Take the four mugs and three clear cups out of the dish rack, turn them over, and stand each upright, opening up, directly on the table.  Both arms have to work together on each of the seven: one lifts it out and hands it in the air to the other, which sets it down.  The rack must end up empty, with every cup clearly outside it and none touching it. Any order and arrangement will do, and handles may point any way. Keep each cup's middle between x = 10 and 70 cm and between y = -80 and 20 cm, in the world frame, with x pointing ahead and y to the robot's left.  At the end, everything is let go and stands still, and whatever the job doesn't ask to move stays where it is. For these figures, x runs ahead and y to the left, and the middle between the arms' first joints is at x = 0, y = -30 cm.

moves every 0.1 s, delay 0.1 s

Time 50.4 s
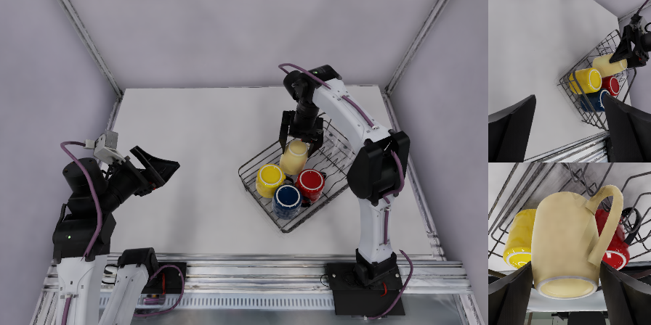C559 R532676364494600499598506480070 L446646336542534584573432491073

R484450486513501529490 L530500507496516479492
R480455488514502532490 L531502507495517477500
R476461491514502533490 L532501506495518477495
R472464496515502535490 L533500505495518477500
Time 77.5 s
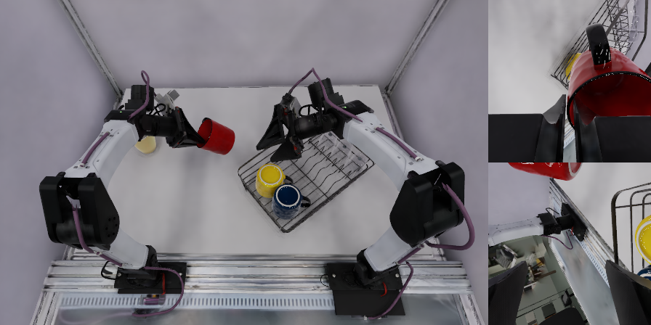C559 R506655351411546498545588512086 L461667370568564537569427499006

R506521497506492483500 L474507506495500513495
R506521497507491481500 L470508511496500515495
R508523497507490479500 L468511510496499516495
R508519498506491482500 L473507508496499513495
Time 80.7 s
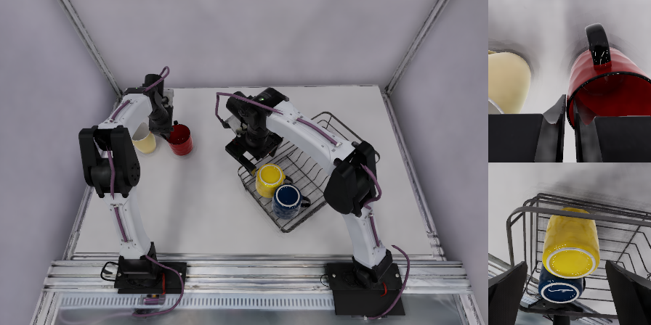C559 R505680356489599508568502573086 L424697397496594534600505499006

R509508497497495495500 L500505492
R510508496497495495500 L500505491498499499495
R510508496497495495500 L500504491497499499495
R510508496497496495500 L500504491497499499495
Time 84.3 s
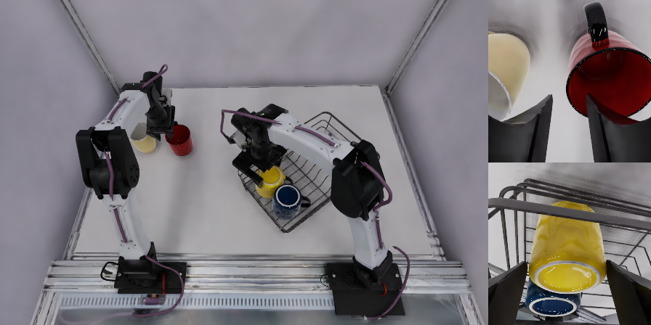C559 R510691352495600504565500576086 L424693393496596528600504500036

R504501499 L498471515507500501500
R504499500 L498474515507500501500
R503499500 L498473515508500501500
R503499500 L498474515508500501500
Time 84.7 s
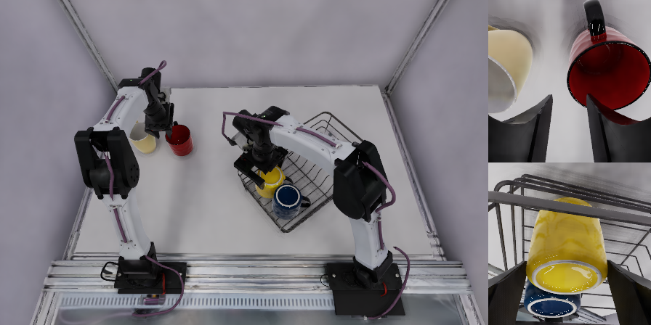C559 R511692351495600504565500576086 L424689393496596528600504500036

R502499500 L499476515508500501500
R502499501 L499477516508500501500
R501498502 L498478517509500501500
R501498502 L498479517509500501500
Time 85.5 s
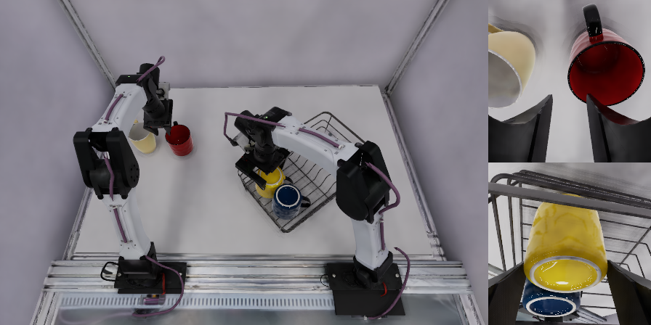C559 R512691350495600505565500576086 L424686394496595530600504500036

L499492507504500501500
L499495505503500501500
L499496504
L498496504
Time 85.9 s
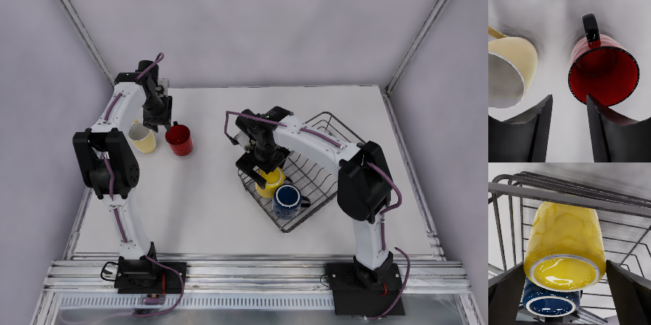C559 R512691351493600505565500576086 L424684396497595532600504500036

L499497502
L499497501
L500498500
L499498499
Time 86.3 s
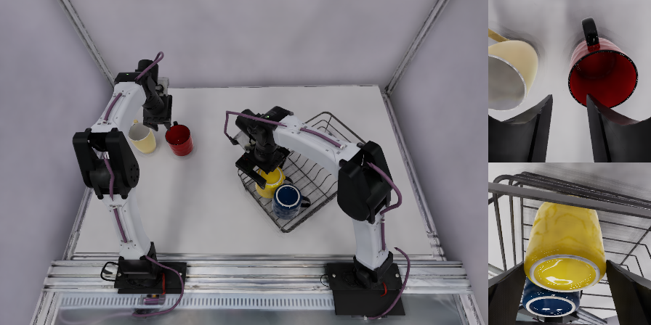C559 R512691351493600505565501576086 L424684397497594534600504500036

L499498499
hold
hold
hold
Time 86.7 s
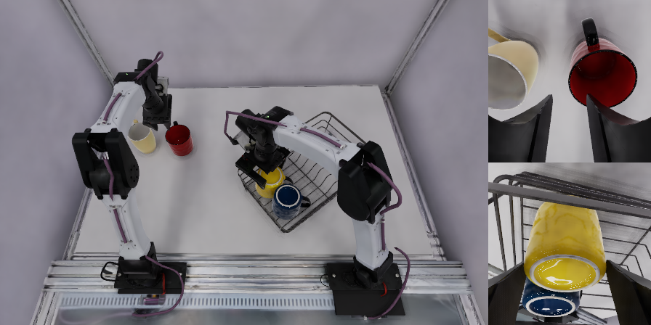C559 R512691351493600505565501576086 L424683397496594535600504501036

hold
hold
R500501500500500500460 L502500498500500498500
R500501500500500500460 L504499496500499497500
R500501500500500500460 L508496492501499494500
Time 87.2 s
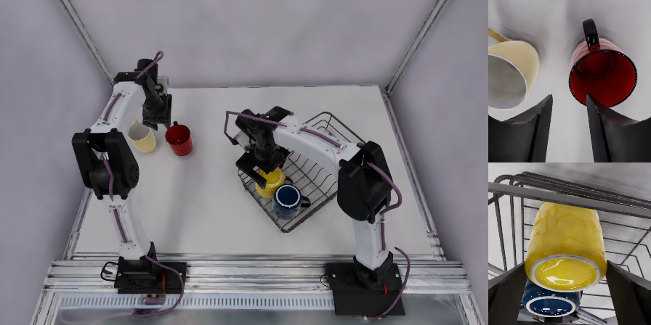C559 R512691351493600505565501576084 L424683397496594535600504501036

R501501500501500500460 L512495488501499491500
R500498500501500500460 L519494482501498485505
R500496500 L524493480502497481505
R500486501 L527493478502497477506
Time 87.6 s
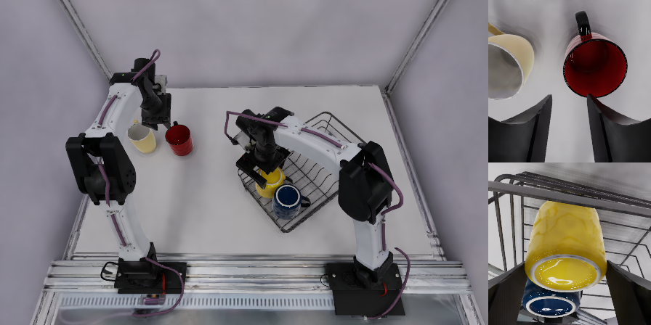C559 R512691351492600505565501576084 L426679393501593538600498501039

R500475501 L528492478502497475500
R500461502499501501490 L528492480502497475505
R500450503499501503490 L528493482502497475500
R502458501498502502490 L524497487501498480500
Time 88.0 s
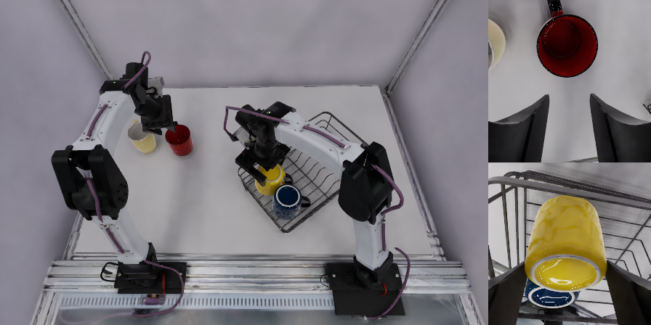C559 R511685352491599507565501576084 L432674386517589541598480504044

R506461497495504505490 L524497486501499479500
R508462493492505507490 L524496485500499478500
R506469494492505507490 L520499487499499481500
R502468494492507512490 L522495486500499480505
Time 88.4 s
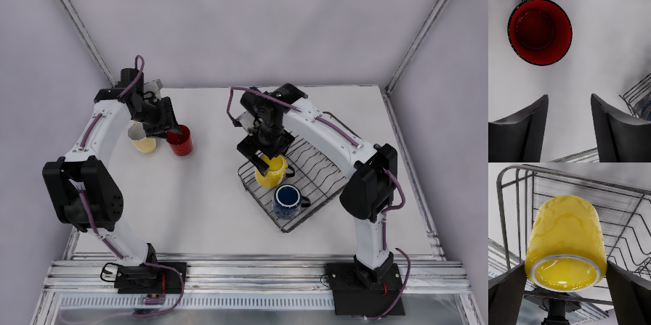C559 R513673353485599505568506574084 L438672381530585544593464505045

R499472493492509516490 L525494485500500478505
R496474490491512520490 L528495479500500475506
R494471490492515524490 L529492478500501474500
R491469489493515527490 L530491479500501473505
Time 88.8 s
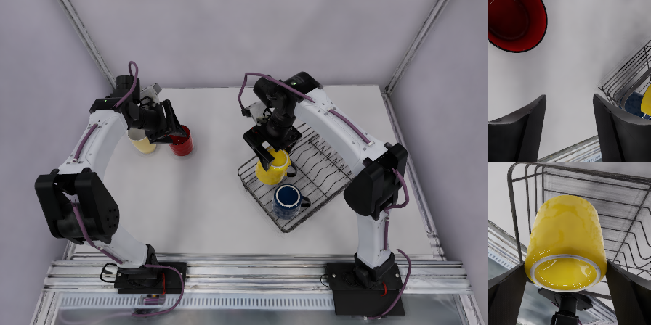C559 R515668353475597499572519566084 L443669376543578546586450505051

R487469491494515529490 L531490480500502472500
R483470494494515530490 L531492480499502472505
R481473496493514530490 L531492480499503472500
R480473497493513531490 L531491480499504472500
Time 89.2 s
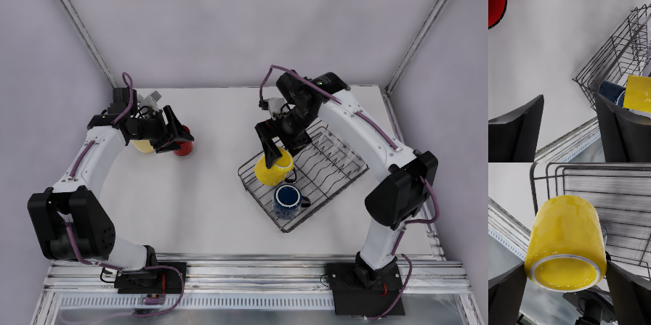C559 R516663349456590499576538552084 L450667369558567547574433504057

R480472498493513532490 L531490479499504472500
R480471498493512533490 L531490478499505472500
R479468499493511534490 L532490477499506472500
R479467500494510535490 L532490477499507472500
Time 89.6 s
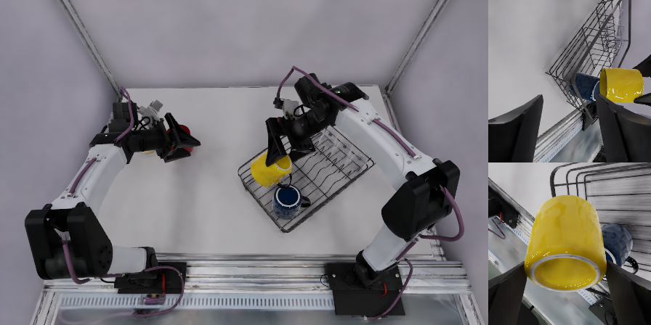C559 R515661348438578500573558537084 L457665362571552547558418504057

R479467500494509535490 L533490477499508472500
R480467500493508535490 L534490475499509473500
R480465500494507536490 L534489475499509474500
R481464501494506536490 L532488474499510475500
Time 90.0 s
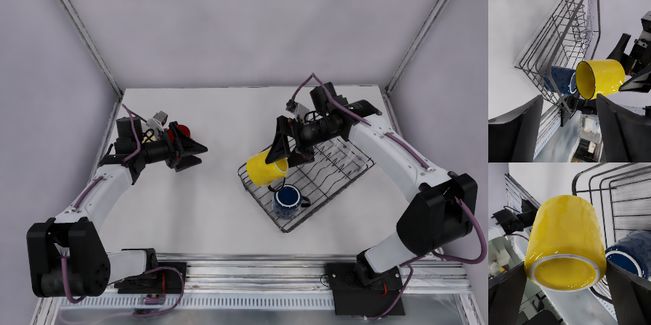C559 R513660347422562504561576521084 L465664356582535545538408503057

R482464501494505537490 L531488474499510475500
R484462501495504537490 L530489476499510477500
R485462501496502535490 L528490477499509480500
R488462502499499529490 L521490484500507485500
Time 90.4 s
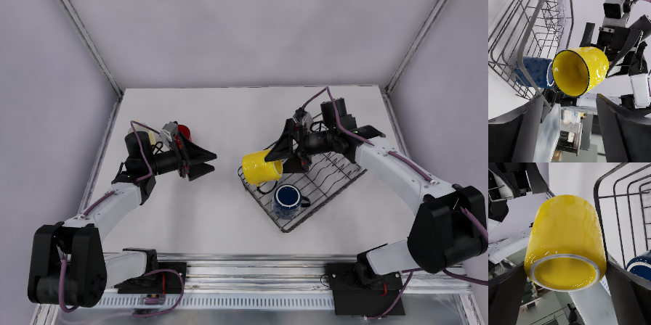C559 R511660346409541509542591505084 L473663349590518541518402503057

R489460501501498526490 L518493488500506488500
R492462500503497524490 L516499491498505491500
R494467497502497522490 L516504492497505493500
R495469497503497518490 L513508494496503495500
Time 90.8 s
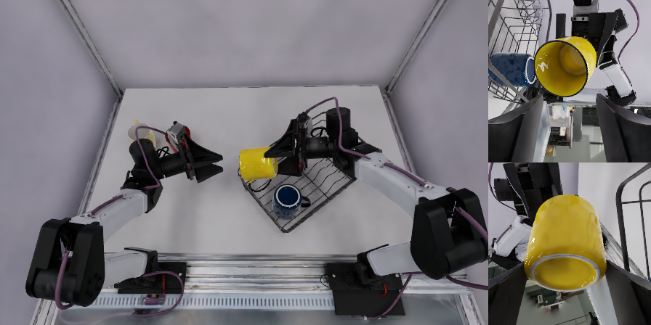C559 R509658346404524512524597497084 L479658345593506537507400499057

R496469498504497516490 L510509497496502496500
R497470498505497515490 L510510498496501497500
R498474496504497514490 L511512498496501497500
R498477496504497513490 L510513498496501498500
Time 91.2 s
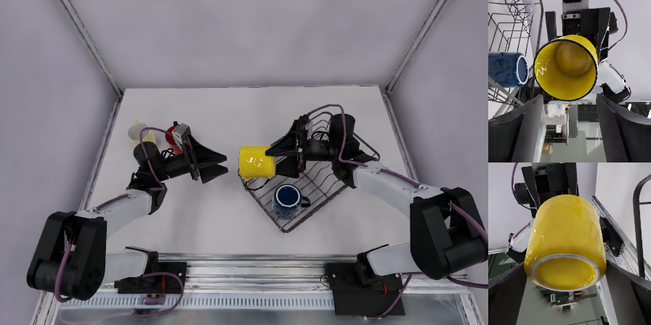C559 R508655345402513514513599495084 L482657345594502535503400499057

R498479497504497511490 L509513499495500498500
R498481498504497510490 L507513499495500499500
R498483500504497508490 L506513499495500500500
R498487500503497506490 L504515499495501500500
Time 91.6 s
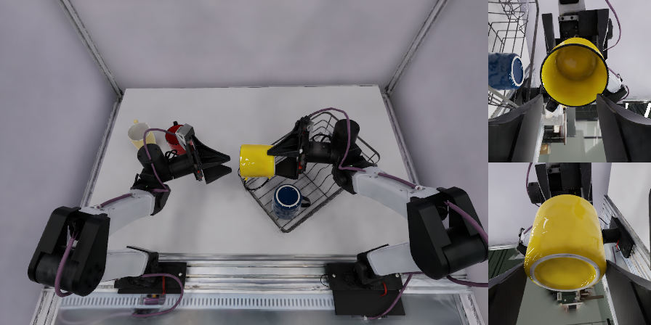C559 R509653344401506514505600494084 L484656344594500535500400498057

R498488501504498505490 L503516499495501501500
R498489501504498504490 L502516499495501501500
R498492501504498503490 L502516498495501501500
R498494501503499502490 L502514498496501501500
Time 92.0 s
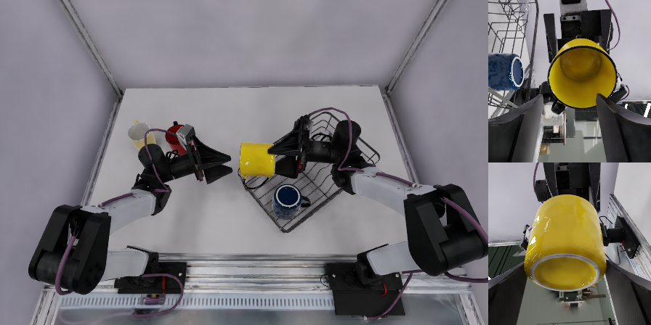C559 R508651344401502512501600495084 L484657344594500535500400499057

R499495501 L502509498
R499495501 L501502499
R499496501
R499498501
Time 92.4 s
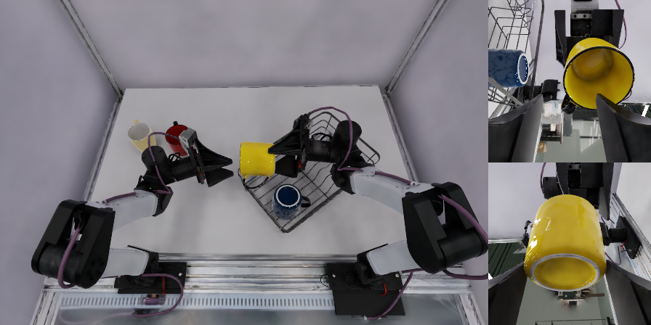C559 R508650344401500511500600496084 L485660344594502534501400503057

R499498502
R499498502
R499498502
R500499502
hold
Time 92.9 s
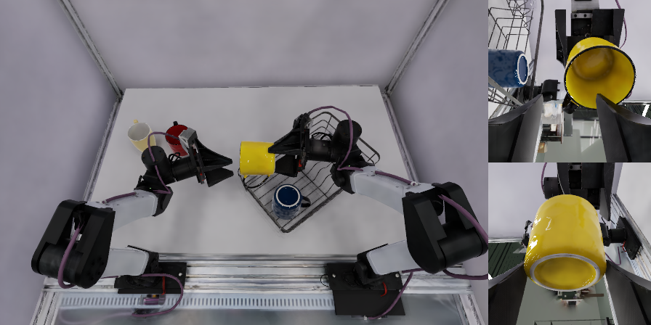C559 R508650344401500511500600497084 L485660344594502534501400502057

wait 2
L502500501
L505500501
L511500502
L517500502
L523500504
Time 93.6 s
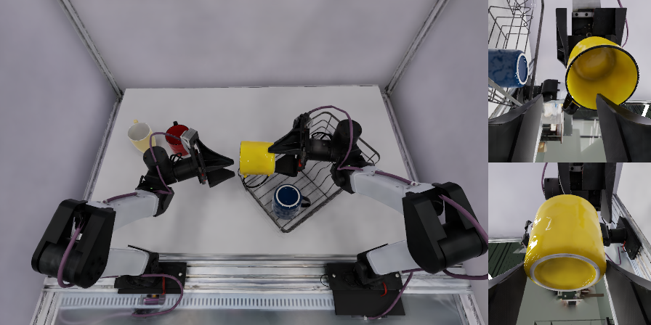C559 R508650344401500511500600497084 L487661343594502533501400503057

L527497506
L526493508502498499500
L524489509503498499500
L517488509504497498500
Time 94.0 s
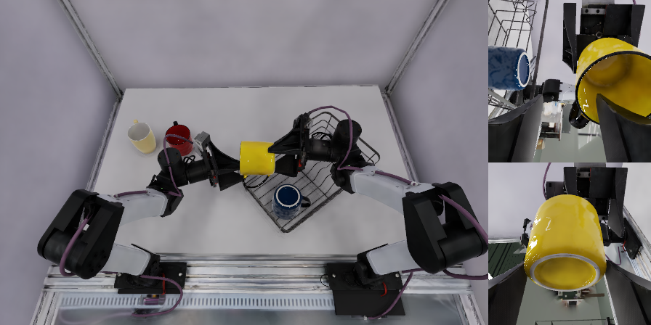C559 R508650344401500511500600496084 L494663342595505532503400506057

L513489509504497498500
L508492508503498499460
L505491508503498499460
L503489507503499498460
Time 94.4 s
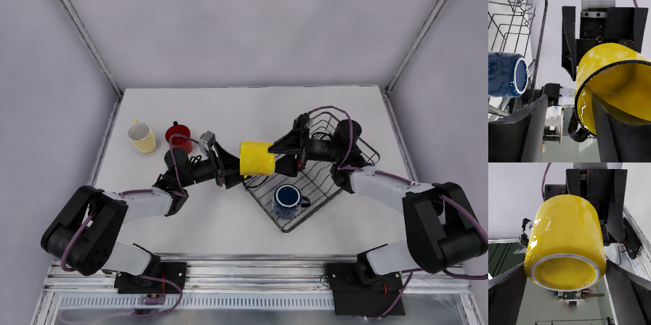C559 R508650344401501511500600497084 L498663343594504533503400505033

R500498500 L502493505502499499481
R500498500 L502494504502500500487
R500498500 L502496503502500500492
R500498500 L502496503502500500493
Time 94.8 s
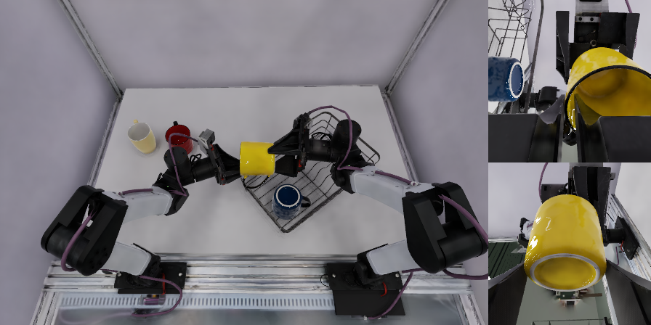C559 R508650344401501511500600498084 L498662344594503535501400505009

R500498500 L502496502503500500493
R500498500498500500514 L502497502
L502497501
R501499500 L496498501503501501493
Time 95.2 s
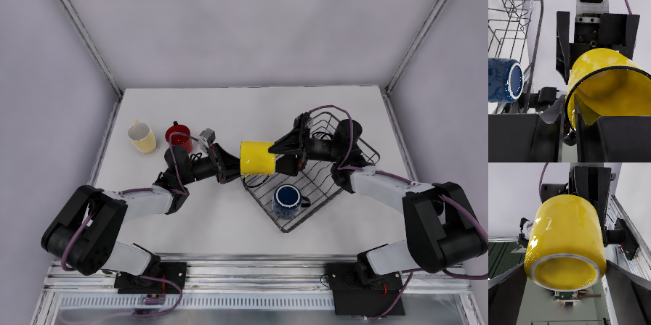C559 R508650345401500512500600499085 L498661345594503535502400505007

R503501499 L491498500502501502495
R506502498501499498500 L477500501500500505495
R508503498503499496500 L464501502499499509495
R509505498506498493500 L452503504499497513495
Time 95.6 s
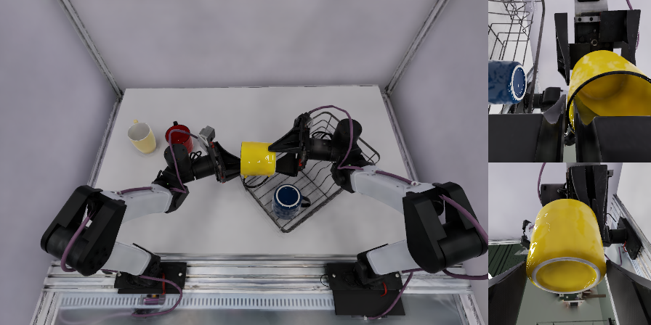C559 R508650345401501512500600495086 L496661345594504535505400500006

R510507497508498490500 L448504504499496516495
R508513496507498489500 L460502500499499513495
R506523494505497485500 L462501497499500514495
R506528493504496482500 L461502496499501516495
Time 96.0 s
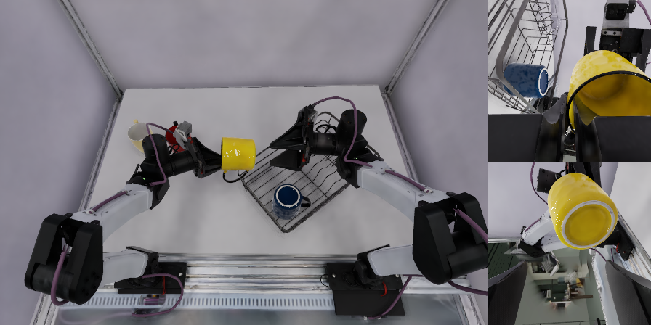C559 R510646346401505512506600504086 L482662350589518543520402500006

R506528493504496483500 L463502495499501514495
R507529491505496481500 L460500495499501515495
R507532489506496479500 L460502492499502516495
R507530489505496480500 L465501490498502513495
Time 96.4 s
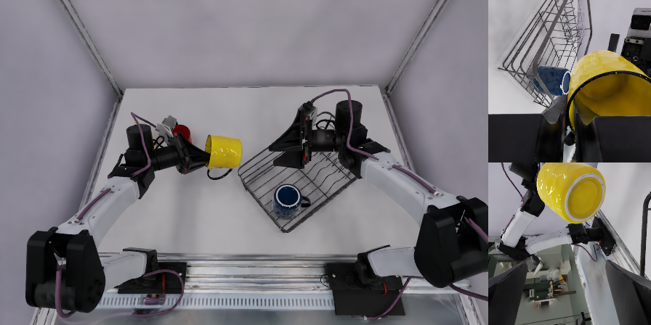C559 R511648346402518511519598511086 L470664353582533547538408500006

R507530488506494479500 L463501491498502514495
R507533486505493477500 L461505491497501515495
R507531487504493479500 L465505493496501513495
R507534487504493478500 L462508496495500515495
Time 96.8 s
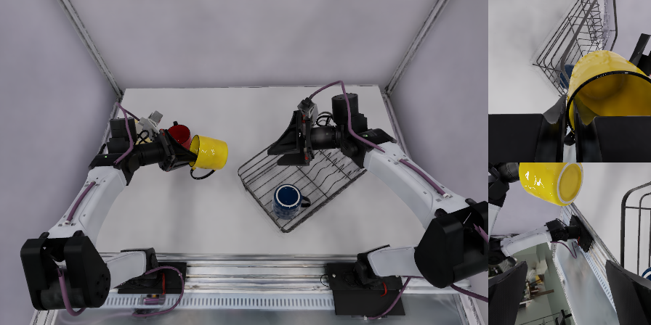C559 R511650345406533512535591521086 L457664354574547549554416498006

R509537487503492477500 L462511495494500516495
R508535488502492479500 L466509494494499513495
R508533489503491478500 L463509495495499514495
R509533488504491478500 L462510495495499515495
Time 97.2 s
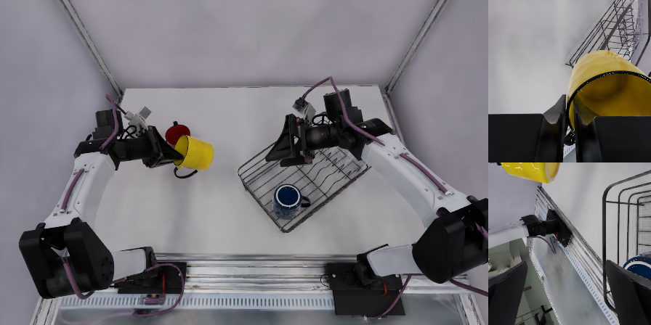C559 R512653344413548511549583529086 L446667356563560549570428499006

R509531488503491479500 L466509496495499512495
R510530488504491479500 L463510498495499513495
R511531489503490478500 L462511497494499514495
R510530489503490479500 L465510498494499513495
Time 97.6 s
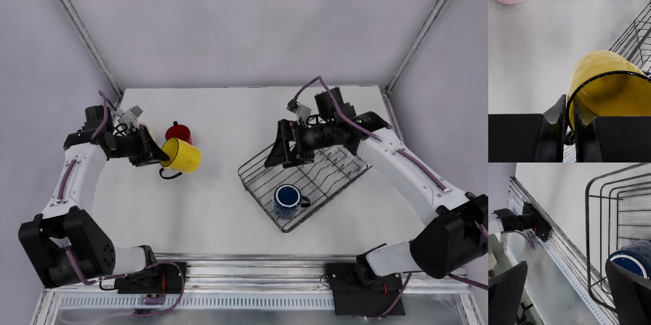C559 R513657343421560511560571537086 L434670358551571548582442500006

R510530489503490478500 L463511498494499513495
R511531489503489478500 L461513498494499514495
R512529490502490479500 L463512498494498513495
R512529490503489478500 L461514499494498514495
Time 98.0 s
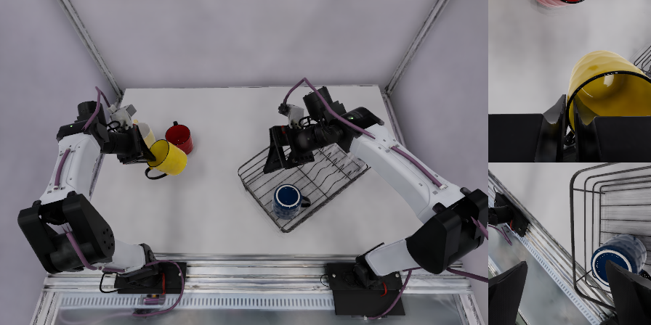C559 R513660342431572511568558545086 L422674360537581546591458501006

R513529490502489478500 L460514499494498514495
R513528489502488478500 L461514499494498513495
R513527490502488478500 L459515499493499514495
R515528490502488477500 L458516500493499514495
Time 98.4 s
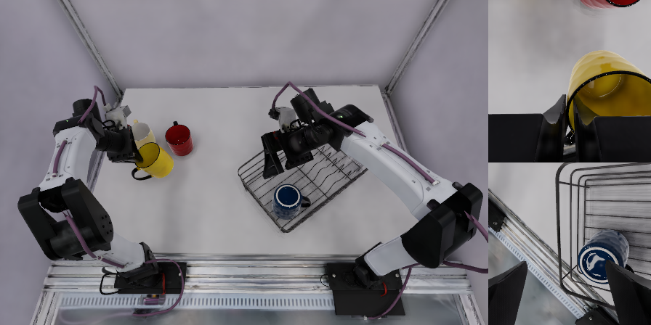C559 R513664342443581512573544553086 L411679362523588542597474501006

R515527490502488478500 L458515501494499514495
R515528490502486476500 L458520500494499514495
R516528490502486476500 L461522500495499514495
R515526491501487477500 L467519501497498512495
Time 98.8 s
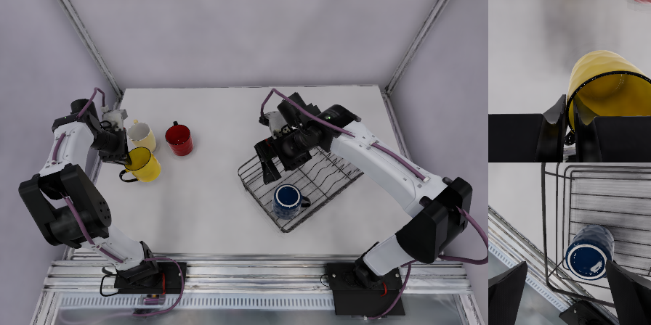C559 R514667341455588513574528561086 L399685364510593535599490499006

R516527491501487478500 L475520501498498509495
R517526492501488479500 L482520499499497506495
R516526492501488480500 L488522496499496504495
R515523492499490483500 L493521492498496502495
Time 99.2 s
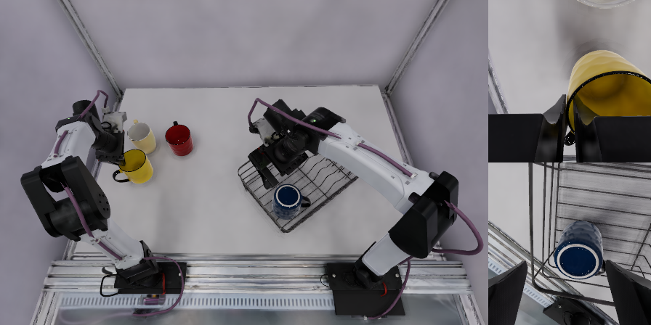C559 R514671340467593515572514568086 L392690366500594534600502496006

R515524492498491485500 L496518491498495500495
R515524492497492487500 L498514492499495499495
R515525492497493487500 L499513492499496498495
R514527491496493487500 L500514491499496498495
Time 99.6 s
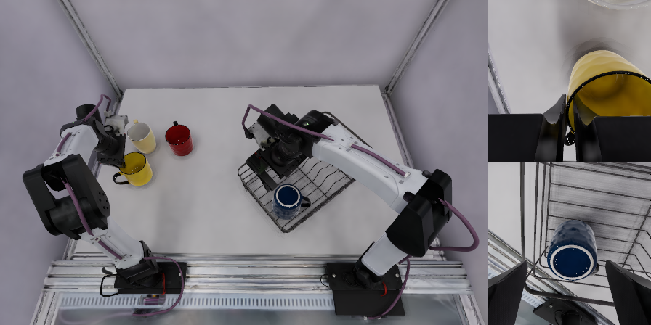C559 R515673341473595517570507571086 L391694366497594534600505496006

R513528490496493488500 L501513491498496498495
R513529490496493488500 L501512490498495497495
R513529491496493489500 L501511491498495497495
R512526492496494490500 L502510491498496497495
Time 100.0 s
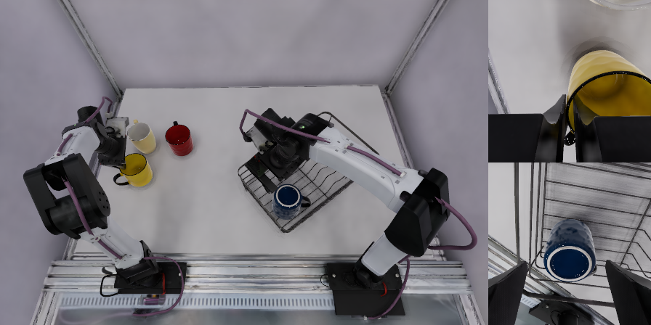C559 R516675340477596518569503572086 L391696367496594534600506496006

R512524492495494491500 L502509490498496497495
R512522491495494491500 L502509489498495497495
R512521490495494491500 L502508489498495497495
R512521490494494491500 L502508489498495497495
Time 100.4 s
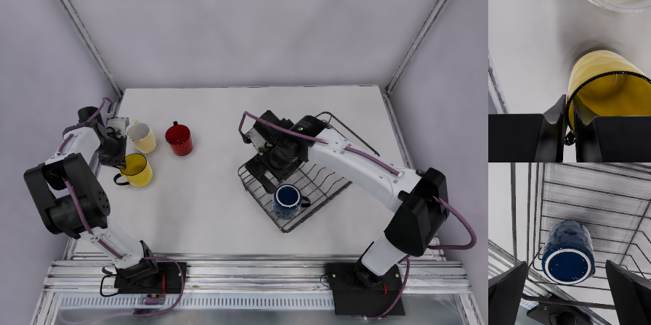C559 R516676341477596519569502572086 L391697367496594535600506496006

R512520490494494492500 L502505491498496497495
R511518491495495493500 L502504491498496497495
R509511493496497495500 L502504492498497497495
R506503495498498497500 L502504492498497498495
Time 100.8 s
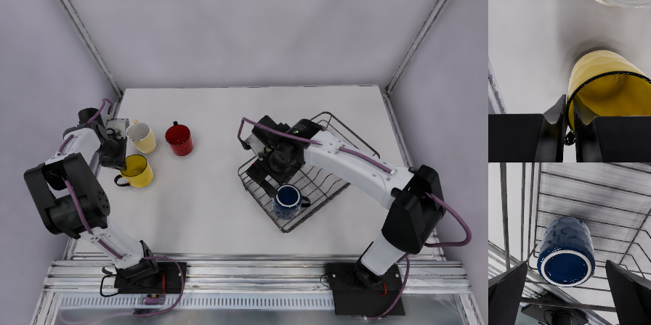C559 R518681339482597515566501575086 L391697366496594534600505498006

R503499497 L502503493498498498495
R502499498 L502503493
L502503493
L502503494
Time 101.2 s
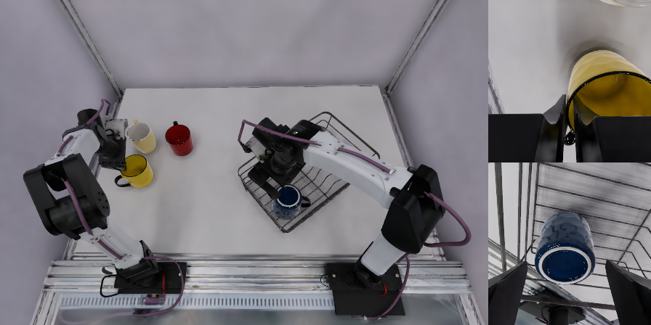C559 R519682338484598513565501576086 L391697366496594535600504500006

L502503494
L502503494
L502503494
L502502494
L502502495
L502502495
L501502496
L501502496
L501502496
L501502496
L501502496
L501502496
L501502496
R499502501 L501501497499500500531
R498504501 L501501498499500500531
R498511501 L500499502501500501527
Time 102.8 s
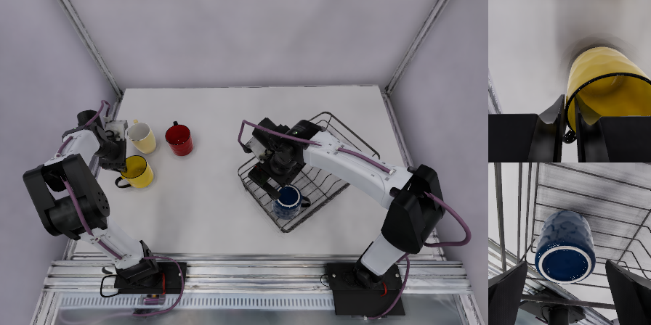C559 R519682338484598513565501576086 L392699362498595531600502500022

R497517502 L493490519507500503500
R499523500 L490484525510500504500
R500523500 L490480525510500504500
R503520497 L490470526510500505500
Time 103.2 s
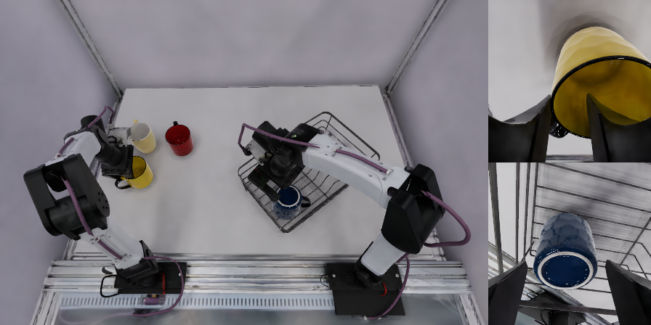C559 R519685338484598513564501576086 L393700358501597525600499500036

R505514496 L489462528511500505500
R506509495 L488459530512500505500
R505503496 L488460529513500505500
R504499497502501503500 L489462528513500506500
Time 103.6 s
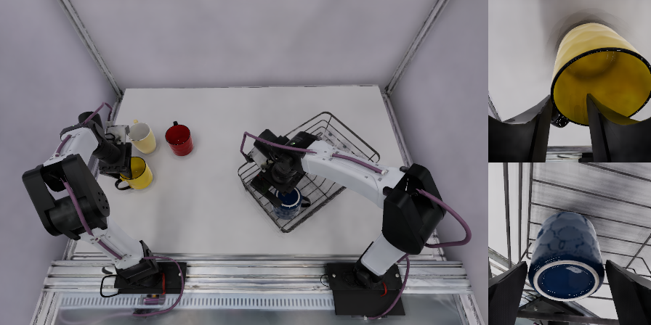C559 R521691335486598511564501576086 L394696358502597523600498500036

R504500498502501502500 L489463528514500506500
R504501498 L489463530515500506500
R505502497 L488462531515500506500
R504502498 L488464531515500506500
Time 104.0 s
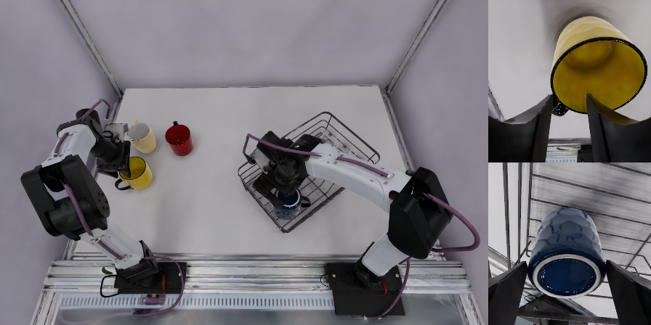C559 R522691334485598512564501576086 L394693357502598521600498500036

R504502498 L488465531515500506500
R504502498 L489466530515500506500
R504502498 L489468530516500506500
R503501499 L488469531516500507500
